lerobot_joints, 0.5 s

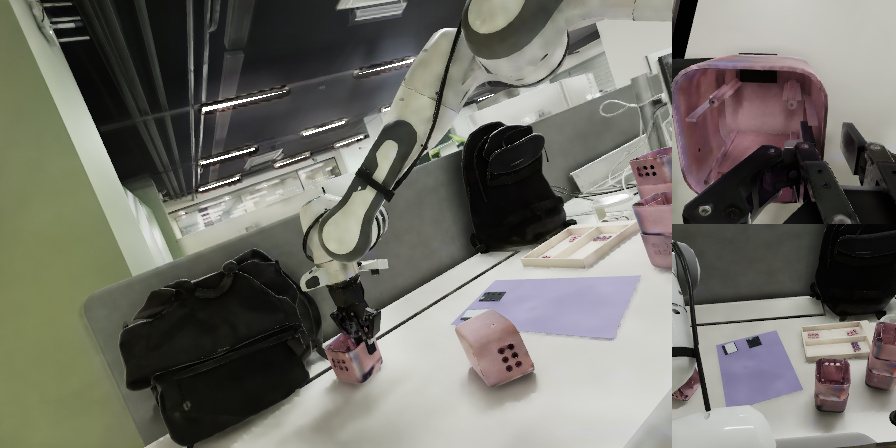R joints 18 54 21 -79 -22 132 -72, 610 419 70, 4 2 -100, -89 -45 -4, 22. Camera -83 600 399, 95 -30 -7, -31 -88 -36
{"j1.pos": 18.4, "j2.pos": 54.3, "j3.pos": 21.4, "j4.pos": -78.9, "j5.pos": -21.7, "j6.pos": 132.5, "j7.pos": -71.6, "grip.pos": 26}

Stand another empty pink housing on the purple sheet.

{"j1.pos": 18.5, "j2.pos": 54.9, "j3.pos": 21.5, "j4.pos": -77.4, "j5.pos": -21.5, "j6.pos": 131.4, "j7.pos": -71.9, "grip.pos": 0}
